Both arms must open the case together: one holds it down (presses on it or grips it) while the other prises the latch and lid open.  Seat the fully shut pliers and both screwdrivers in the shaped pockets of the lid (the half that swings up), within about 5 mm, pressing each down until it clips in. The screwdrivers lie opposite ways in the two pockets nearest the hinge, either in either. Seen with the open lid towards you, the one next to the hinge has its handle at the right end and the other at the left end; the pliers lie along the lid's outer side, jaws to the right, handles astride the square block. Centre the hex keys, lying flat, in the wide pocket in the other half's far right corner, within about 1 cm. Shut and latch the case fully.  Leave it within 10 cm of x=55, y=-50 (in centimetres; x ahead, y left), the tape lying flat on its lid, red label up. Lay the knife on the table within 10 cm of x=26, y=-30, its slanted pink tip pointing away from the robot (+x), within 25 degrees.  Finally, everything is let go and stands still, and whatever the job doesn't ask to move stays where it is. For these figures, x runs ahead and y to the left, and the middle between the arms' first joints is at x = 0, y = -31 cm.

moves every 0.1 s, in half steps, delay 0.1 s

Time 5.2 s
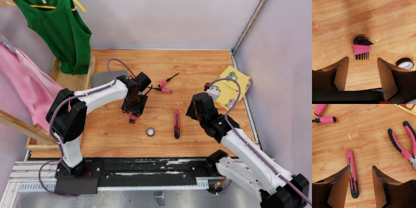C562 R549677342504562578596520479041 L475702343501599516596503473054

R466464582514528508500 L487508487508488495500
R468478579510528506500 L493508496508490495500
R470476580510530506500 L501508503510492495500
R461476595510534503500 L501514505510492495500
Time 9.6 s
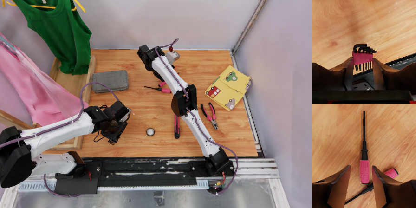C562 R519694400554573542563499422041 L453702311507598518588503452035

L503532499503506495490
L509528505504504493490
L509526505503504495490
L505526503
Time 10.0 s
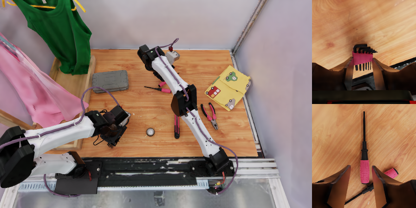C562 R519694400554573542563499422041 L452706309507598517587503450035

L503526502
L502526501
L502526501
L500522500
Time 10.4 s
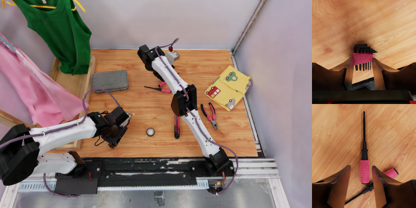C562 R519694400554573542563499422041 L452710310507598518587503450035

L501516498
L501514498
L501514498
L500514500
L500514500
L501514498
L501514498
L500514500
R501516494 L500508500501500498514
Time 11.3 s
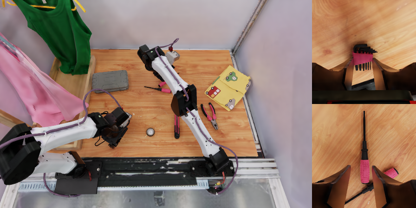C562 R519694400553573542563499422041 L453710310507598518586503449035

R502534489500498500500 L500500500500500500514
R502546485 L500500500500500500512
R493526496510496506500
R478494524524496515500 L499472497
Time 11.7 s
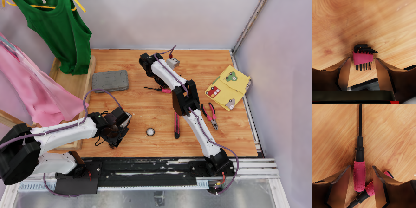C562 R522704394558574535563487423041 L452710310507598518586503449047

R500500500500500500500 L500500500
R500500500500500500500
R498498503 L502504501
R502508497
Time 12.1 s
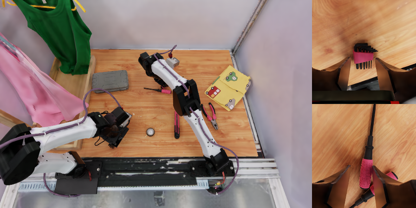C562 R521704396556574537563491423041 L452710310507598518586503449047

R505508491495500497500
R504508493
R503508495
R503508495
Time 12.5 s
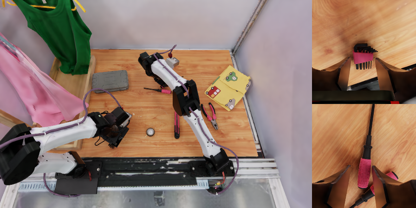C562 R521704396556574537563491423041 L452710310507598518586503449047

R503506495
R503506495 L499502497
R503506495 L498502499
R503506495
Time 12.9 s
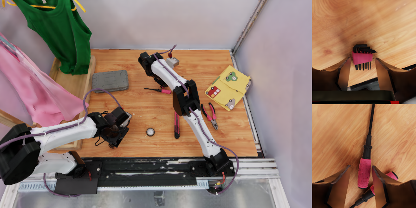C562 R521704396556574537563491423041 L453710310508598518586503449047

R503506495
R502506497
hold
hold
hold
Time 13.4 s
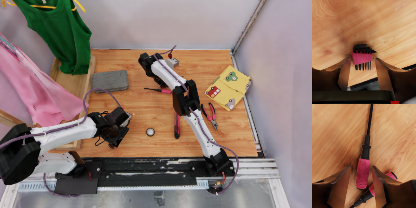C562 R521704395557574536563489423041 L453710310508598518586502449047

R504504498503506502495 L498470499
R510508495505514503495 L498440499
R510506495508514502500 L498436499
R514508492510518503500 L503414514504500498540
R519510488510522503500 L499406521505498499540
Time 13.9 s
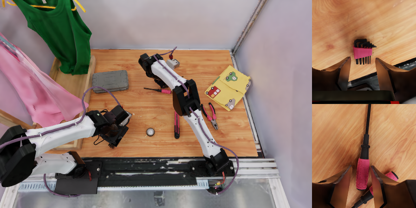C562 R521705395557574536560492420037 L453705310508598518586503449052

R518510490508520502500 L493424515502498501530
R517516492504514500500 L489434538510486499500
R516524493501508498500 L483446555515476498500
R515522495498506496500 L483458551515478498500
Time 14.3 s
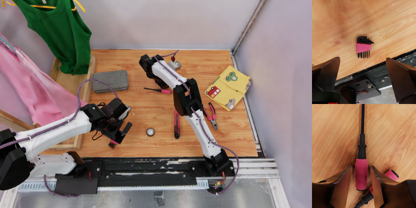C562 R522706394557574535554498416037 L453696314509598520588502452087

R515522495496504495500 L488456570522474495500
R515522495496504495500 L491458581525472494500
R515522495496502495500 L493458580526472492500
R515522495496502495473 L497456597531468491500
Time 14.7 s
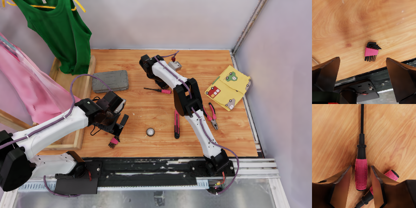C562 R522706394557574536554499416037 L451694320507597524592503460087

R515522495496504495473 L499458602533468492500
R515522490494502494480 L499464593529470492500
R513520489493502496489 L499460602531466491500
R513520489493502496489 L498458607534464490500
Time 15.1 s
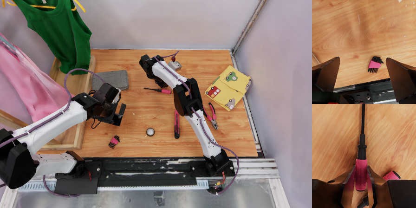C562 R522706394558573537553500415021 L449691332505593536597504475087

R512522488492502498489 L499460598531468491500
R512514488492502498490 L497458606533470492500
R509506489491502499490 L494458611533472492500
R509502489491502499490 L493458612532474494500
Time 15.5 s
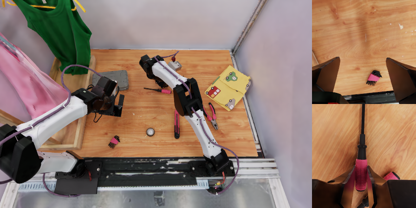C562 R522706394558572537553500415021 L448689343502590544599503488087

R509496489491502499490 L489456618534474495500
R508490491491502499490 L490456620534478497500
R505484491493500500490 L489454622534478497500
R506468490 L486456627534478497500
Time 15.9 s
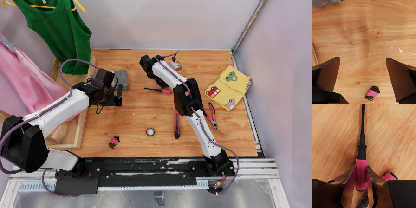C562 R523706394559572535553498415021 L446688356498586552600503498087

R507452485 L483454628536480498500
R508438484 L483456625535480500500
R498422464499494502490 L483454621535482500500
R486408447502488504490 L482454618533482499500
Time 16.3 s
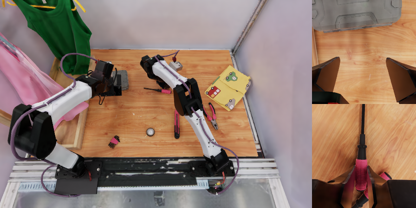C562 R525705392561572532552493415021 L444688370494581559600503507087

R480404448508486507490 L485454598531484500500
R465400446512480512490 L485454582528488500500
R446406446518474516490 L490456566523490500500
R442418434517470515490 L490456562522490502500
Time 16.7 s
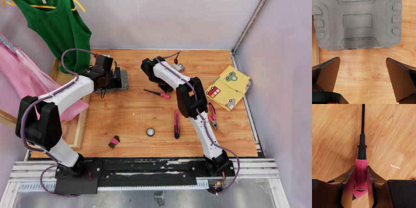C562 R527700381563572530555486418021 L442687380490576564599502512087

R447430456517474515490 L492458556521492501500
R444436461516474517490 L492460544518492501500
R447444456516474517490 L493462535516494500500
R448450436512470514490 L495462532516494500500
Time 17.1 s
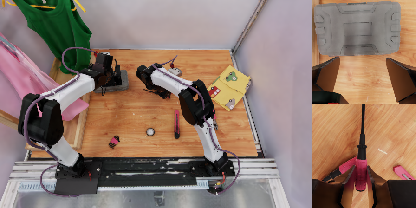C562 R523696371558572537564487424021 L442686384489575566599502514087

R450446451514474516490 L495462532516494500500
R442448453516474517490 L493462531513494501500
R446456451516474517490 L495466527513496501500
R449466434512472514490 L495476520509496501500
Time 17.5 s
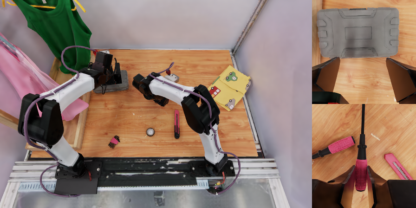C562 R519695360553573543572488432021 L441683386488572568599502515087

R452464448512476514490 L496494507
R447464452513474517490
R448470450515476518490
R449480434511472516490
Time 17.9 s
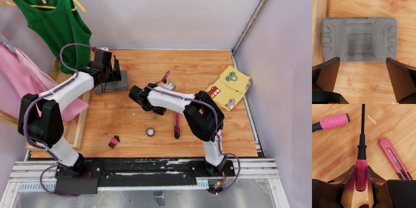C562 R516696351548573548579487440021 L441681388487570570599501517087

R450476448511476516490
R454490472512482519490
R462502493512492519490
R469506500510496518490
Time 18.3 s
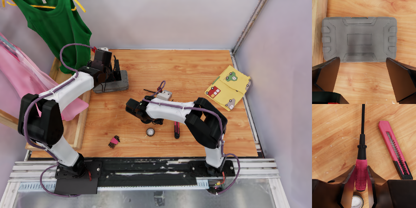C562 R513699340542573554586487450021 L441681388487570570599501517087

R468506506510496518490
R466506510510496518490
R467508508510496515490
R468506506508496514490
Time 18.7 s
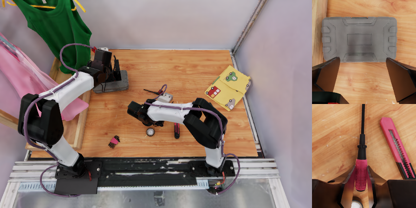C562 R514703340541573555586489450021 L441681388487570570599501517087

R468506506508496514490
R471504506507496511490
R472504504507496511490
R471506506505496510490
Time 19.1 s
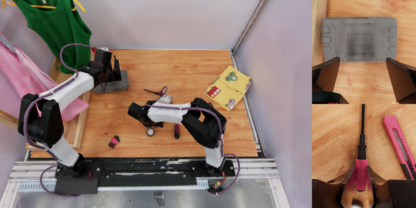C562 R513705340540573555586491450021 L441681388487570570599501517087

R474510505505496510490
R474510505505498510490
R474510505505498510490
R474510505503498511490
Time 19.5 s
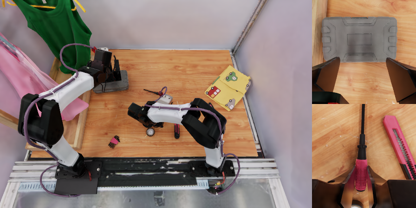C562 R513705340540572556586491450021 L441681388487570570599501517087

R474510505503498511490
R475510503503498511490
R474510505503498511490
R474510505503498511490
R474510505503498511490
R487508499500498504490 L498506527496500500478
R502508492497500498490 L492510556491500499478
R505506491496500495490 L489510564489500498484
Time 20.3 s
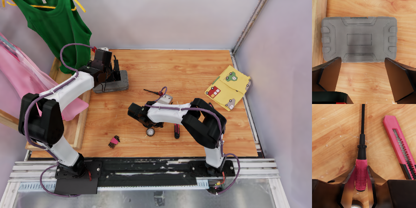C562 R513705340540572556586491450021 L441682388487570570599501517082

R502508492496500495516 L488510570489500498500
R502508492496500495516 L488508565488502497500
R501506491496500495514 L495504558489502498500
R491492495 L493508561488502497500
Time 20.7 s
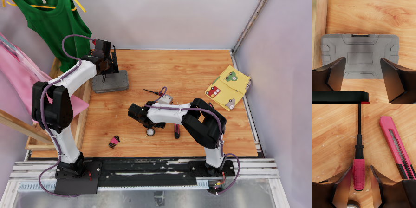C562 R514705339542572556586488451034 L438684402487574566598501518066

R490476497 L491514560483502497500
R490472497 L494510552485502498500
R489442498 L492520549485502498500
R481414505500498507500 L492530537482502499500
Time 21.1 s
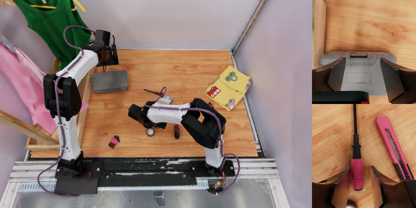C562 R516704338544571554586485451035 L437685415488577563598501518066

R473398509503498511500 L494530536485502498500
R463396522503492523500 L497546524487502499500
R459398533502484532500 L498562503488502500500
R449414549500474542500 L502572492493502500500
